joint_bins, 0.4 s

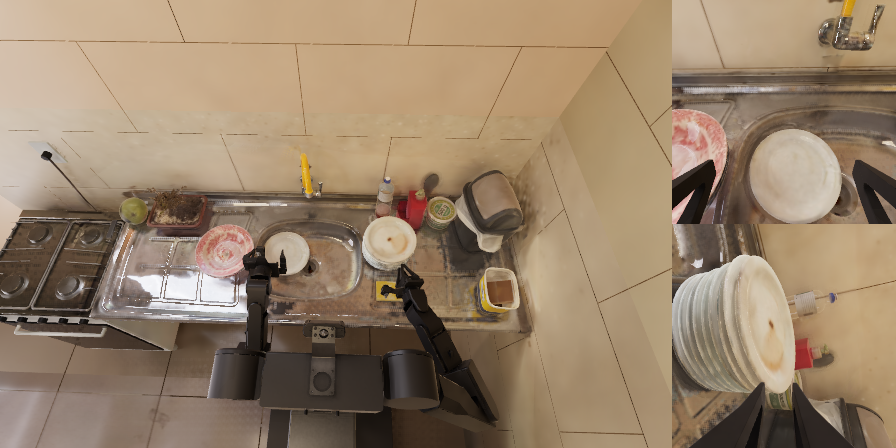R joints 9 39 8 -124 33 19 22, 393 -251 162, 96 19 -20, 25 -24 94, 20. L joints 3 -6 2 121 6 1 -55, 441 226 173, 93 -1 -37, -1 -100 -1, 99. Camera -90 -38 1305, 50 2 -87, 2 -100 -1

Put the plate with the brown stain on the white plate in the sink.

123 148 145 134 168 127 112 49 128 128 128 128 128 128 128 253
